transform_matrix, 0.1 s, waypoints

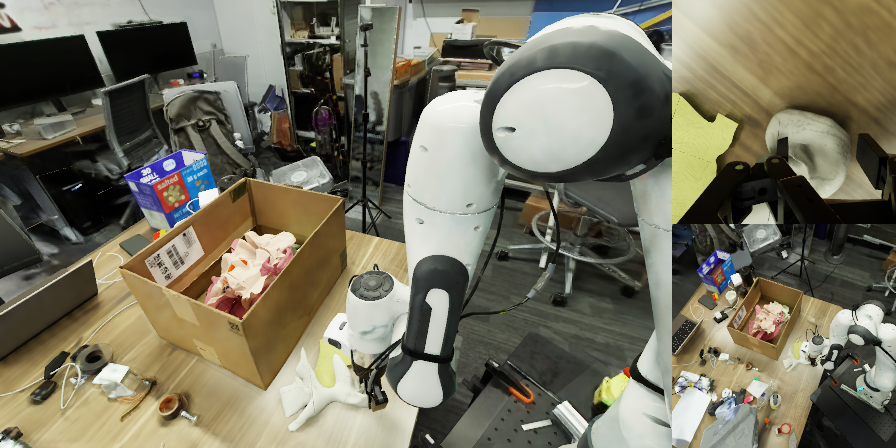R 371 131 24, 0 1 -100, -92 40 0, 54. Camera 116 389 760, 64 -49 -60, -64 -77 -5
matrix: -0.403 -0.915 0.003 0.371 -0.915 0.403 0.010 0.131 -0.010 0.001 -1.000 0.024; gripper: 0.054

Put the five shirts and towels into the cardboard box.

matrix: -0.414 -0.910 0.000 0.376 -0.910 0.414 0.007 0.133 -0.006 0.003 -1.000 0.015; gripper: 0.004
